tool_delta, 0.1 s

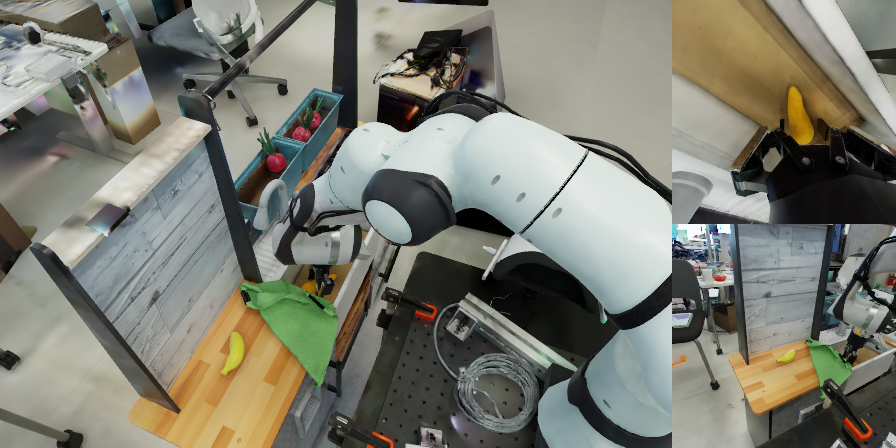R -53 984 661, -15 99 -6, 35 0 -94, 57. Camera 914, 0 74 67, 100 0 0

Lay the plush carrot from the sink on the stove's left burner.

R500499501500500501501
